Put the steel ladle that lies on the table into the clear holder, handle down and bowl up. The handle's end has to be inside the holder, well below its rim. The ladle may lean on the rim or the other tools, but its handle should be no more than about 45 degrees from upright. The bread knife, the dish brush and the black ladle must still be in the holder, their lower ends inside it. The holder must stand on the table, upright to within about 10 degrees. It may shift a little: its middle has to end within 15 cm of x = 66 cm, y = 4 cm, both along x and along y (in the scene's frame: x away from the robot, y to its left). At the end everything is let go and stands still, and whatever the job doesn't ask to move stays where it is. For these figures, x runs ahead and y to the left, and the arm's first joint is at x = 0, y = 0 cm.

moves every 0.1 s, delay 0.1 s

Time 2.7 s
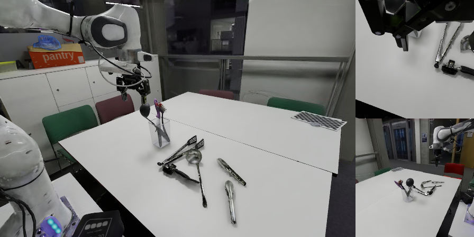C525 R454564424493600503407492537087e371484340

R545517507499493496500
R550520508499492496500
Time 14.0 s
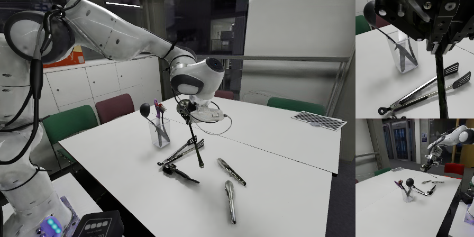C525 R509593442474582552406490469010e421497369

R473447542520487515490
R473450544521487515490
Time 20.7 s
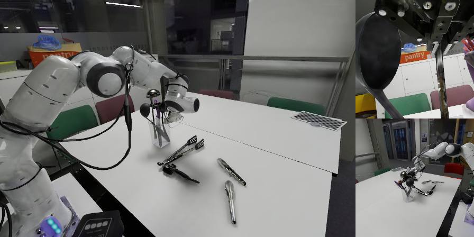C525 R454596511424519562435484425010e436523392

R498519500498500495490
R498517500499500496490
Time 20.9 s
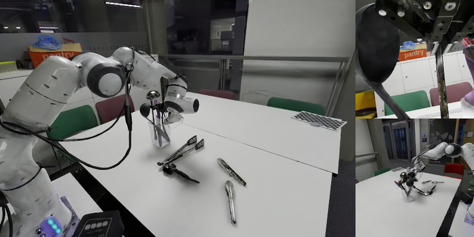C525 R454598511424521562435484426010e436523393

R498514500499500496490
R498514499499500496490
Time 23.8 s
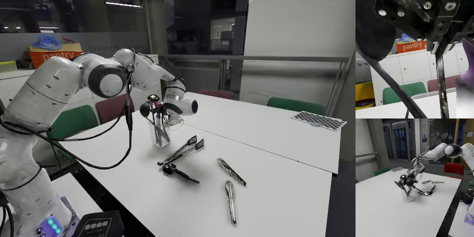C525 R454604511426527561434485426014e436524394

R499500499500500500508
hold
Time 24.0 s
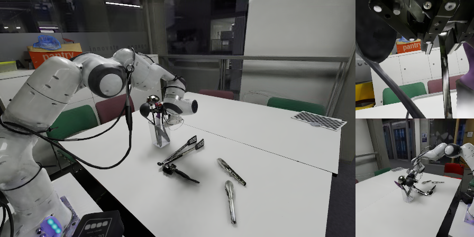C525 R453604511426527561434485426026e436524394

R500502499
hold
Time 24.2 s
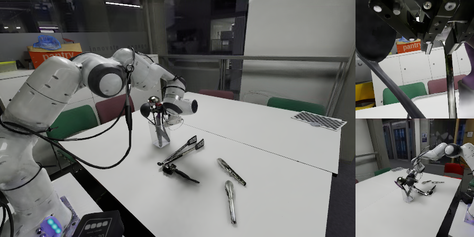C525 R453604511425527561434485426026e436524394

hold
hold
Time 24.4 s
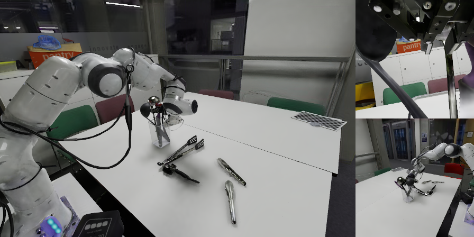C525 R453604511425527561434484426026e436524394

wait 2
R504499498
R508498495
R516495487
R523492481
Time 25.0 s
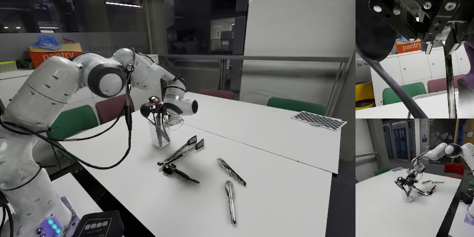C525 R454604511426527562434484427026e436524393

R530487474
R533483469
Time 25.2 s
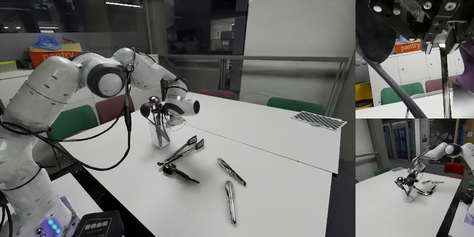C525 R458603508427527563432485428026e437523392

R529484472
R532477470500497500540
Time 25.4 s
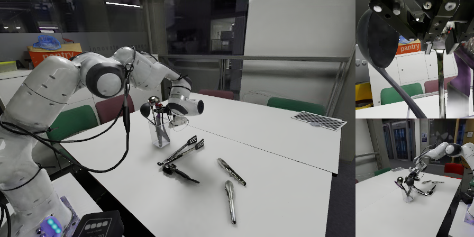C525 R463601504427527563432485428026e438523390

R534470469499497501540
R535458469498497501540
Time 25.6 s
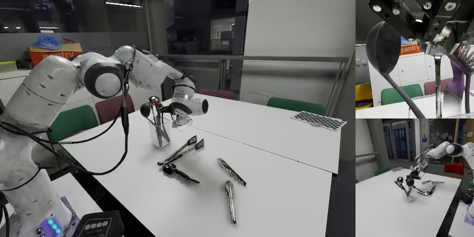C525 R468599500427526564432487428033e439523387

R534448469498497501540
R527443475497497501540
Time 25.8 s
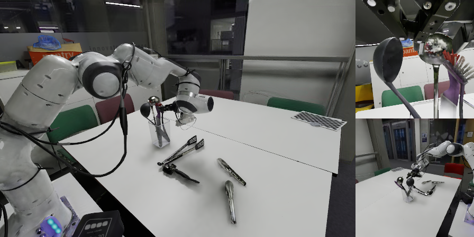C525 R473593495427526564432487428050e439522385

R519442481497497501532
R509460489496497501524
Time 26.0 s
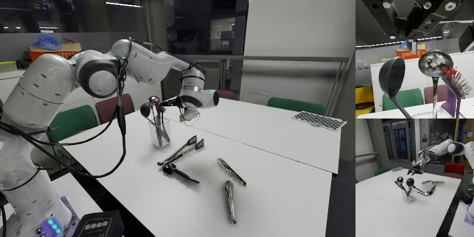C525 R478584492427525564432488428068e439520383

R502478495496497501515
R499493497496497502506
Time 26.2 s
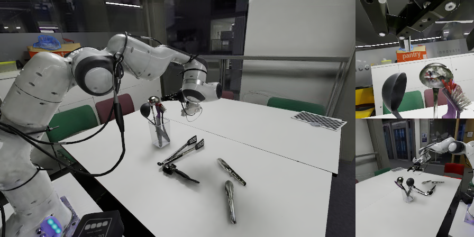C525 R480577490428526564432488428084e439518381

R498501498497497503500
R498502498497497503500
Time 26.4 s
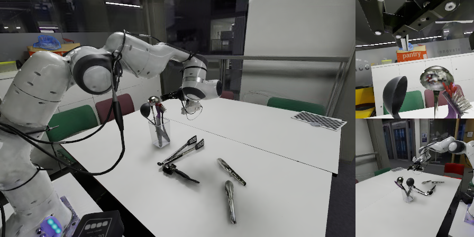C525 R480575490427526563432488427087e438518381

R500502500498498502500
R502502501
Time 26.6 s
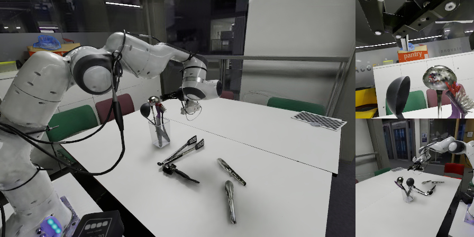C525 R479576489426526562433486427087e438518381

R503502502
R502501502
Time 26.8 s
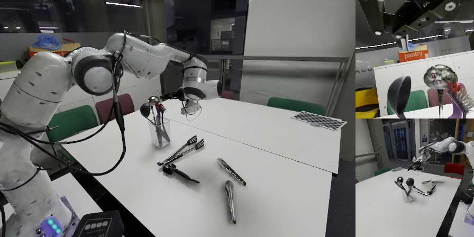C525 R479576489426526561434485427087e439518381

R502500502
R501500501
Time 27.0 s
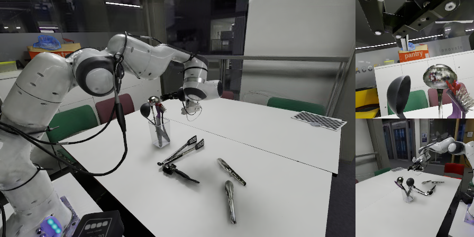C525 R480576489425526561434484426087e439519382

hold
hold
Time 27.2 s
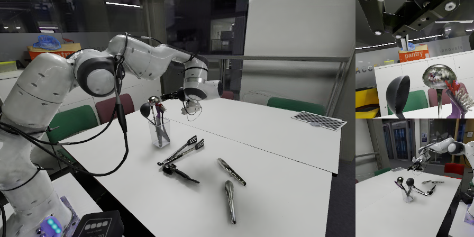C525 R480576490425526561434485426087e439520382

hold
hold
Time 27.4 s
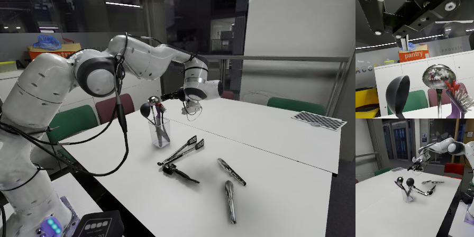C525 R480576490425526561434485426087e439520382

hold
hold
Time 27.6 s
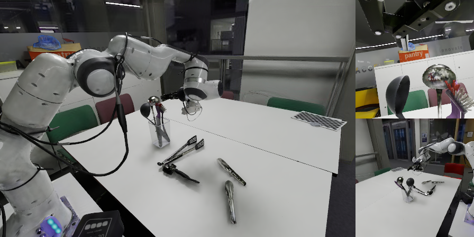C525 R480576490425526561434485426087e439520382

hold
hold
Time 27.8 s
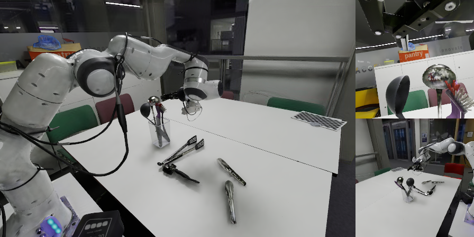C525 R480576490425526561434485426087e439520382

hold
hold
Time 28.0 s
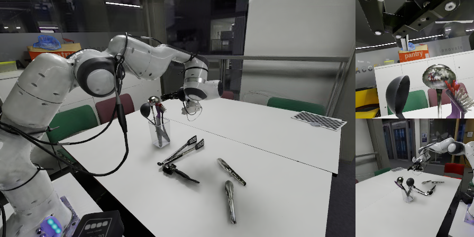C525 R480576490425526561434485426087e439520382

hold
hold
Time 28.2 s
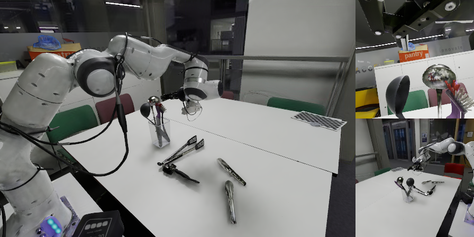C525 R480576490425526561434485426087e439520382

hold
hold
